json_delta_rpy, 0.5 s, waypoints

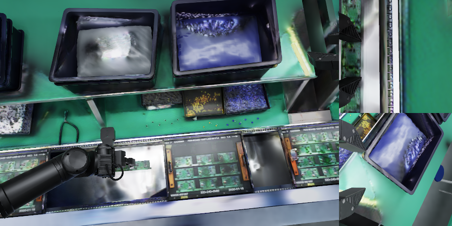R 522 -368 525, 62 30 -72, 54 -83 12, 68. L 355 230 31, 0 2 -100, -1 -100 -2, 66. Camera 217 40 997, 34 -3 -94, -10 -100 0

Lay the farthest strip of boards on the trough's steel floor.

{"right": {"position": {"x": 0.2, "y": 0.3, "z": 0.2}, "rotation": {"roll": 0.1, "pitch": -0.1, "yaw": 0.0}}, "left": {"position": {"x": 1.5, "y": 1.0, "z": -17.9}, "rotation": {"roll": 0.0, "pitch": 0.0, "yaw": 0.7}, "grip": 0.72}}
